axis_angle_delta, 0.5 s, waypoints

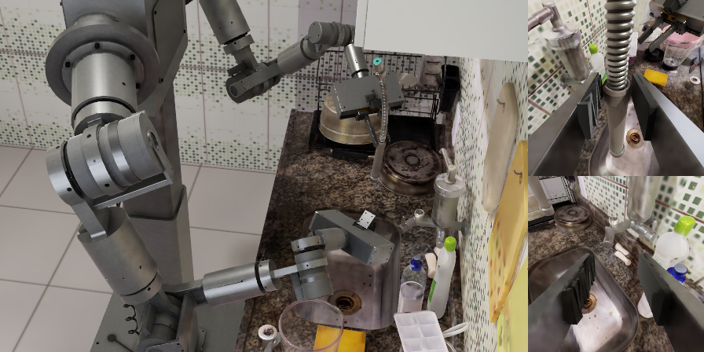R 587 -188 266, 51 70 -49, 81 -59 0, 37. L 579 46 357, 34 -79 -51, -93 -38 -4, 24. Base. Camera 497 -1474 1447, -11 77 -63, 99 14 0

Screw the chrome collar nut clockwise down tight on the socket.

right position: 3.4 5.4 -1.0; rotation: 0.75 -0.60 -0.27 5.7; gripper: 3.6
left position: 8.3 -6.1 3.5; rotation: -0.95 -0.22 0.22 12.8; gripper: 0.0
base: 0.0 0.0 0.0
